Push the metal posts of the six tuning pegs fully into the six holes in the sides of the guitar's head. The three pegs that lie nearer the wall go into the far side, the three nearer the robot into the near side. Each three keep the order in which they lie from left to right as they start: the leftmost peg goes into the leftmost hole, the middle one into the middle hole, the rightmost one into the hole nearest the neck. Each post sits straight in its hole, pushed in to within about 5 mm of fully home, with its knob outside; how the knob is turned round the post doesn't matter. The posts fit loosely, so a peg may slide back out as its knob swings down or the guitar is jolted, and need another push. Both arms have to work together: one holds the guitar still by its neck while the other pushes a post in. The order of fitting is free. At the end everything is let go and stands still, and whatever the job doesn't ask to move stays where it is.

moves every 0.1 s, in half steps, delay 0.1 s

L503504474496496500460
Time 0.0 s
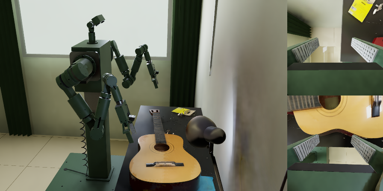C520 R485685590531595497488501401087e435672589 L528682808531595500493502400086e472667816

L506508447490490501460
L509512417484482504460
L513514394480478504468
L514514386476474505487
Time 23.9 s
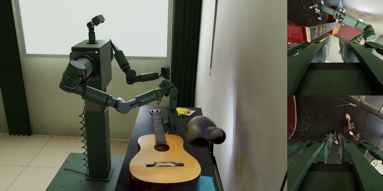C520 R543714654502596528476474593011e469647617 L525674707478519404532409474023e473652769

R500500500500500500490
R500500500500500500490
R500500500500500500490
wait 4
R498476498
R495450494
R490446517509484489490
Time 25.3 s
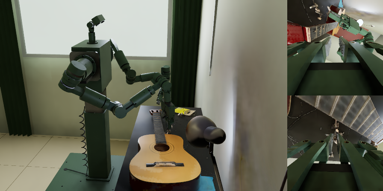C520 R538698664513589544442471576011e462656615 L525674707478519404532409474023e473652769

R476464553517456456490
R473466551517456454490
R473466551515458452490
R473466551513462450490
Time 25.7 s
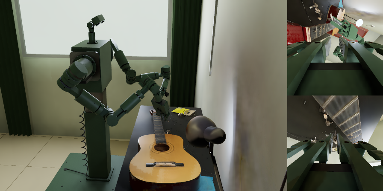C520 R533689676525575561413490548011e450666614 L525674707478519404532409474023e473652769

R472464553513464448490
R472464553509468451490e435534511
R472466553507474453490e439528517
R477472545506482465491
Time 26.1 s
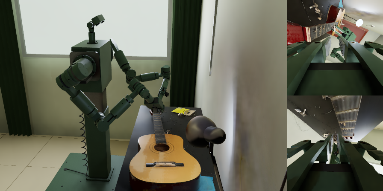C520 R527681688535557574406525525011e438673614 L525674707478519404532409474023e473652769

R481480530502490480491
R490490515501496490491
R496500504
hold
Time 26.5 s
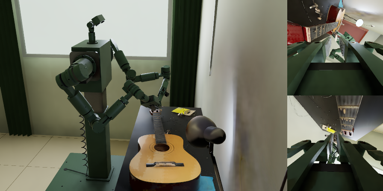C520 R525678692537553576408533521011e432675615 L525674707478519404532409474023e474652769

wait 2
L498500480503506494500
L496500460506514485500
L492502461503510492500
L490504467
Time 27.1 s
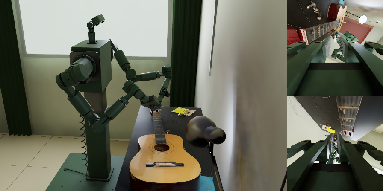C520 R525678692537553576408533521011e432675615 L524675700473523407525408470023e474651768

L494504483e490510501
L500500496e495510507
L500502500500500500477
L500500500500500498477
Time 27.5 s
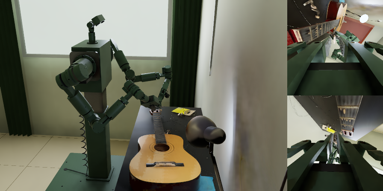C520 R525678692537553576408533521011e432675615 L523675698473523407525408470013e474651768

L500500500500500498487
L500500500500500500494
L500500500500500500494
L500500500500500500494
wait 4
R500500500500500500516
R500500500500500500516
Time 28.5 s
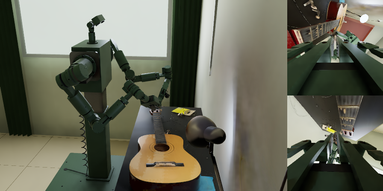C520 R525678692537553576408533521011e432675615 L523675698473523407524408470006e473651768

R500500500500500500515
R500498500500500500505
hold
hold
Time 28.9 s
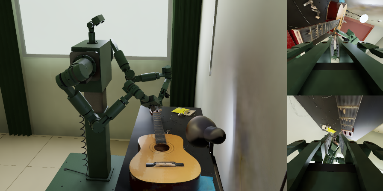C520 R525678692537553576408533521025e432675614 L523675698473523407524408470006e473652768

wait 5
R492494479500498502540 L482500520504498502494
R484488460500498502540 L464500538507496505494
R490512461491492513540 L446512556513492513494
R492538467481484528523 L433522572520488516494
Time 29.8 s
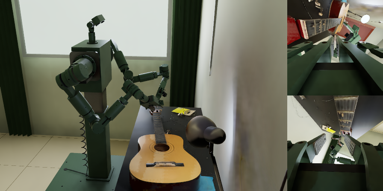C520 R522679686531557576406529517067e437673612 L516676707475528407530411465006e467655766

R501548470476482535511 L435544567520484518494e434546501
R503558474474480539500 L436562563522484518494e431554517
R503558488481484528500 L444572558520488516494
R502558502486488518500 L457572549513488513494
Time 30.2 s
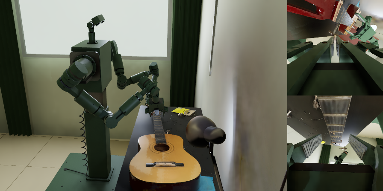C520 R521692681503574567400504500077e453664609 L502688721480540410545422456006e455662766

R500552516493494509487 L481560528507494507494
R501542528500498502487 L501546512e482532542
R496524517500500502484 L505524506e486528540
R498504504 L498508504
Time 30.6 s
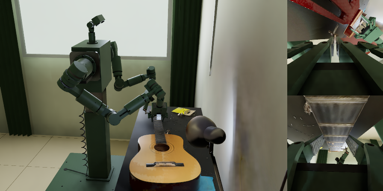C520 R521701685498576564400500498059e456661611 L501698725482542411549425455006e450667771

R500500502500500500494
R500500500500500500495
R500502500500500500493 Le491510513
Le491510513
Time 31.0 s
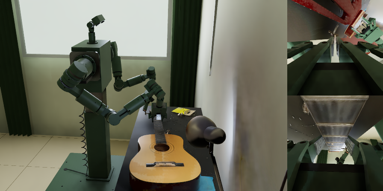C520 R521701685498576564400500498052e456662611 L501698725482542411549425455006e449668772

hold
hold
hold
R500500500500498498494
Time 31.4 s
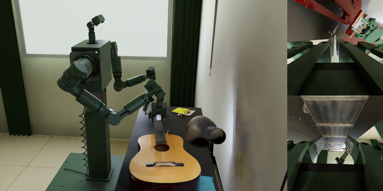C520 R521701685498576564400500498052e456662611 L500698725482542411549425455006e449669773

R500500500500498498494
R500500500500500500494
R500500500500500500504 Le493508511
Le493508509
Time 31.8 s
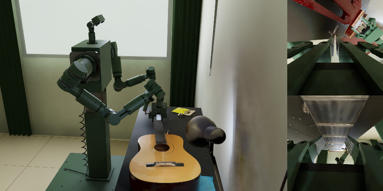C520 R521701685498576564400500498052e456662611 L501698725482542411549425455006e449669774

hold
hold
hold
hold
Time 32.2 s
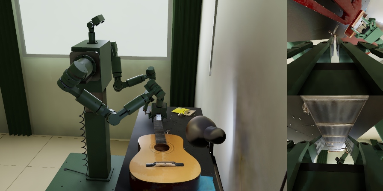C520 R521701685498576564400500498052e456662611 L500698725482542411548425455006e448670775

hold
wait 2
L502500498500498498494
L504502496502496496494
L504502498
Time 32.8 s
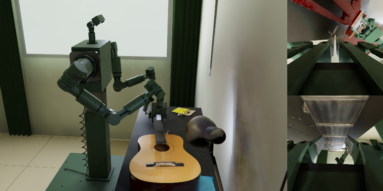C520 R521701685498576564400500498052e456662611 L501698725483542411548425455006e448670775

L504500500e494512521
L506500501e497514526
L506502501
L510500499
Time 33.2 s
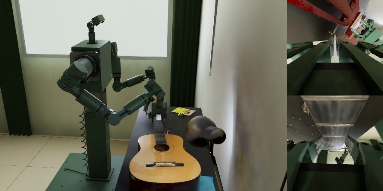C520 R521701685498576564400500498052e456662611 L502698725484543411548425455006e447672778

L510500501
L506500501
Le497506510
Le495506511
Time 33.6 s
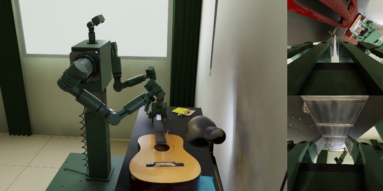C520 R521701685498576564400500498052e456662611 L503698725484543411548425455006e448672779

hold
hold
hold
L510498499
L520498500498500498494
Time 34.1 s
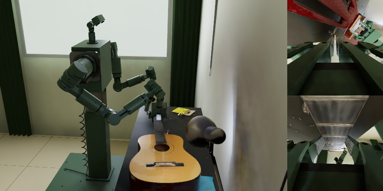C520 R521701685498576564400500498052e456662611 L504698725484543411548425455006e449672780

L520500502
L516500502
L514500502
L514500500
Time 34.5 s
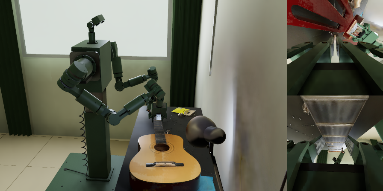C520 R521701685498576564400500498052e456662611 L508698725484542411548424456006e451672782

L508500501
Le501504512
Le501504510
hold
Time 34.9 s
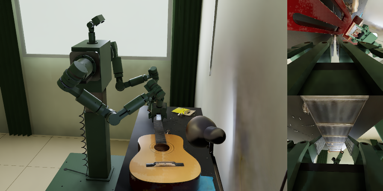C520 R521701685498576564400500498052e456662611 L509698725484542411548424456006e452672783

hold
hold
L502500500500500500523
L502500500500500500523
L500500500500500500520
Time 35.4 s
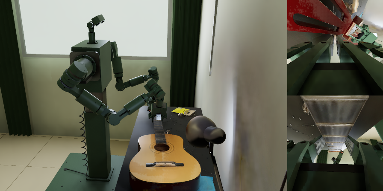C520 R521701685498576564400500498052e456662611 L509698725484542411548424456023e452672783

hold
hold
hold
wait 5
R500500500500500500527 L504488522
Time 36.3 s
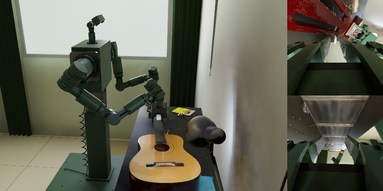C520 R521701685498576564400500498052e456662611 L509698725484542411548424456027e453672784

R500500500500500500527 L509478543
R500472500500500500521 L513470549
R500446500500500500505 L515466551
R510428497496506502460 L520466516492498485500
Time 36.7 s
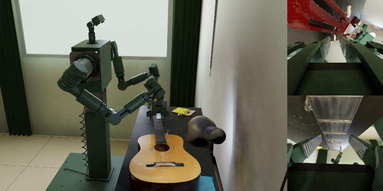C520 R521695685498577564400500497077e459659612 L511692735484542411548424456027e455672786

R517420494492510505460 L520466480485494471500
R533434488479526512461 L518466458482492460500
R542452483468542520481 L520466444479490452500
R541482486463548516500 L520476440481486450500
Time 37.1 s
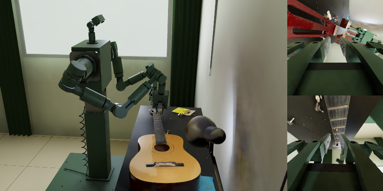C520 R527681682501586551402491518023e467649616 L517684727501531405523408470027e448672782

R537506486459554514505 L519482438482484448500
R529524489461556512500e513458563 L517490436485486453500
R527536491463558508500 L517496438487486457500e424504484
R523544491464556504500 L515498450493488469500e440510504
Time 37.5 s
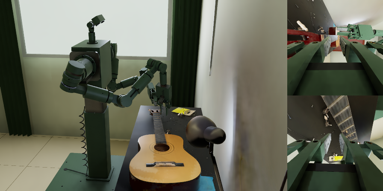C520 R535687678509598520421494561026e471639628 L523680713523515404488402482027e434672773

R523550489466554500500 L506506463496492482500
R519554492472550497500 L502502482497496492500
R519554492473544495500 L498500496e491514531
R515548492483526496500 Le493520543
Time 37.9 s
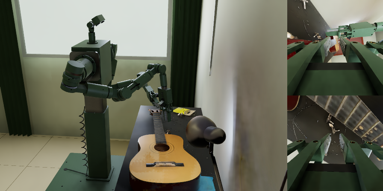C520 R540699676513599492451513586026e470633639 L524680708528510404481403484027e427673774

R509540493494508499500 L496504500
R504524496
hold
hold
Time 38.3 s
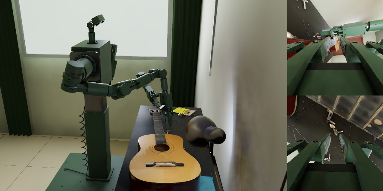C520 R541704675513598489454516587026e469631643 L523681709527511404481403484027e426675778

hold
hold
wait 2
R502522498502500496500
R503544494501500492500
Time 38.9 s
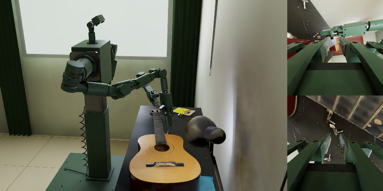C520 R542706675515598489454516587026e468633642 L523681708527511404481403484027e426675778

R501546492
R502540496
R502520498
R500504498
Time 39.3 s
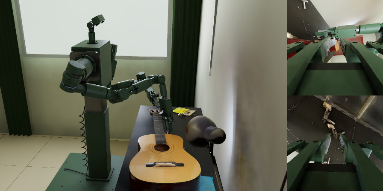C520 R542713674517598489455517588026e467637641 L523681708527511404481403484027e426675778

R500500500500500500475
R500500500500500500475
R500500500500500500485
R498500500500500502491
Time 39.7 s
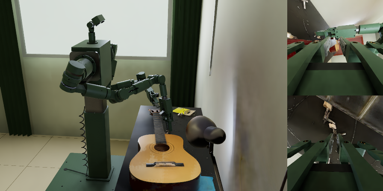C520 R542713674517598489455518588011e467637641 L523681708527511404481403484027e426675778

R498500500500500502491
R500500500500500500491
hold
hold
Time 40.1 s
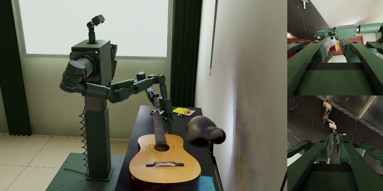C520 R542713674517598489455517588010e467636641 L523681708527511404481403484027e426675778

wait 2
R502476504
R505452508
R501446514516514496491
R498450518531526493492
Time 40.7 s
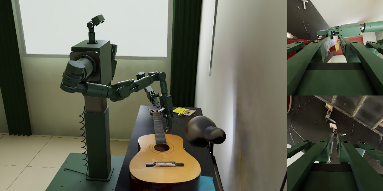C520 R542705676517598493459513590010e467637639 L523681708527511404481403484027e426675778

R494458517542536494492
R490460519550544495492
R490464517554544500492e471564451
R488466517555542504492e467558459
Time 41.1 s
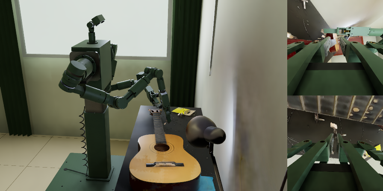C520 R540696681523594524489478597009e462650631 L523681708527511404481403484027e426675778

R490468515555540508493
R488470517558538514493
R488472519558538518493
R486474522557536522493
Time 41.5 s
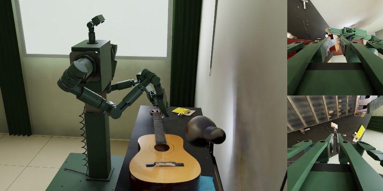C520 R538688685527579555521439576009e453660627 L523681708527511404481403484027e426675778

R482478524557530526493
R483480526557528528493
R479486530554524530493
R476492535552518531493
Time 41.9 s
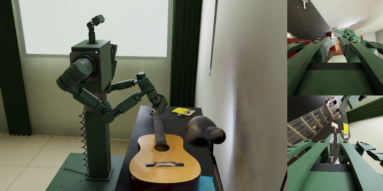C520 R534684691527555579550422537008e444667630 L523681708527511404481403484027e426675778

R481496528537512522493e466518502
R484500522524508516493e475514495
R491502511511502509493
hold
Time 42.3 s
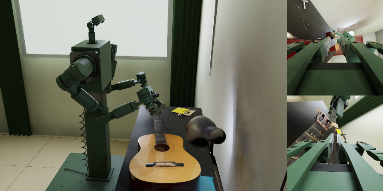C520 R531683696526541587561423518008e438670631 L523681708527511404481403484027e426675778

hold
hold
hold
L503498492509504505500
L504498483515508510500
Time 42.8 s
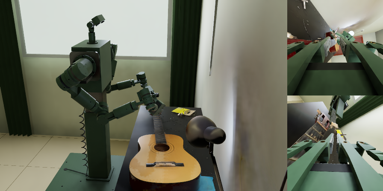C520 R531683696526541588562423518008e438670631 L523681708526514404483403481027e428675779

L508494479513508511500e538506518
L508496477511506509500e535508522
L506502477506504503500
L505504475
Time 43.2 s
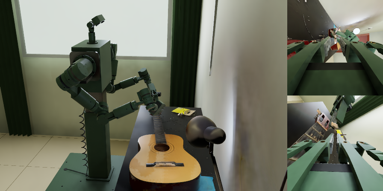C520 R531683696526541588562423518008e438670631 L525681703520524405488404474027e434676780

L502502486
Le499504510
L500500500500500500472e499504512
L498502500500500500472
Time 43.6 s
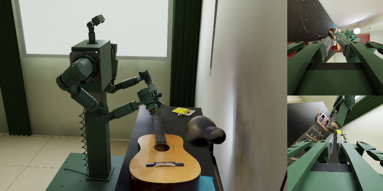C520 R531683696526541588562423518008e438670631 L525681701520523405488404474016e435676781

L500500500500500500484
L500500500500500500494
L500500500500500500494
L500500500500500500494
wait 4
R500500500500500500518
R500500500500500500518
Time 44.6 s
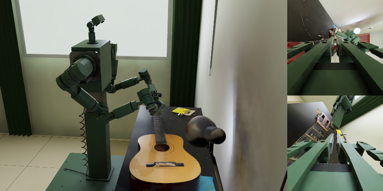C520 R531683696526541588562423518009e438670631 L525681701520523405488404474005e435676781

R500500500500500500516
R500500500500500500505
hold
hold
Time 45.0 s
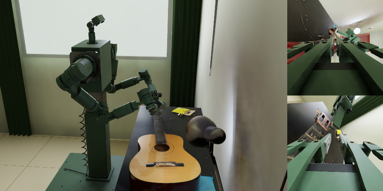C520 R531683696526541588562423518025e438670631 L525681701520523405488404474005e435676781

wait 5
R494490481500500498540 L488492519499502506495
R486478459500500498540 L474484539500502514495
R486474465490488481540 L464480560501504526495
R488472479478476462523 L454478575500508536495e523510544
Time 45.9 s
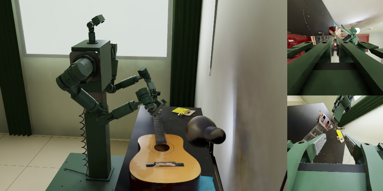C520 R528679690525542587555420523067e439670628 L519678709514525404500403475005e436677785

R488474485472464447511 L454492581501506544495
R489478489467454437500 L454508579503506550495
R491492491467452437500 L458528573505508550495
R493502493469448437500 L461546569507508550495
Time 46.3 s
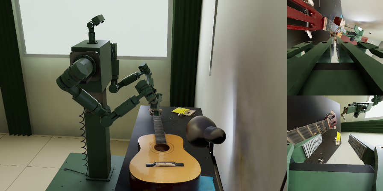C520 R526675688519551584510414550077e445668621 L509679724500529404530409472005e440678793

R493512493471446439500 L463560566509506545495
R493518493472444441500 L464570562510504541495
R493522495474442442500 L468568554510502535495
R495524494476440444500 L473564549509502529495
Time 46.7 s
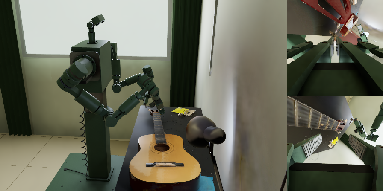C520 R524679687510563577441442556077e453664613 L500694740484533407559428464005e443679804

R495530492478438446500 L491554531506502515495
R495532494480438448500 L509544513
R493536495483438452500e519484492 L507522505
R493540493483436454500
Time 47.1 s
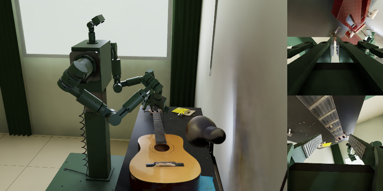C520 R522686685502573569404482522077e458660608 L499704744481534408564433462005e444679808

R495546494488454467488
R496554496494472481488
R496554498497486492491
R498550498
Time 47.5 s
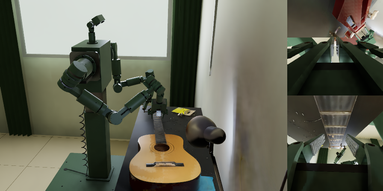C520 R521697685498576564400500497061e458660607 L499704744481534408564433462005e444678808

R500528498500500500496
R500506500500500500495
R500500500500500500491
hold
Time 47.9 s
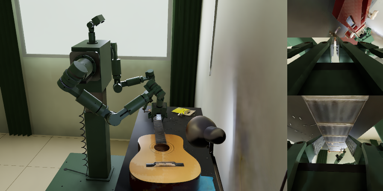C520 R521700685498576564400500497055e457661607 L499704744481534408564433462005e444678808

hold
hold
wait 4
R500500500500500500493
R500500500500500500493
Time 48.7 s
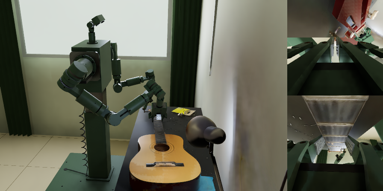C520 R521700685498576564400500497052e457661607 L499704744481534408564433462005e444678808

R500500500500500500494
R500500500500500500494
R500500500500500500494
R500500500500500500504
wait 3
L500500498512504501495
L502500496526506501495
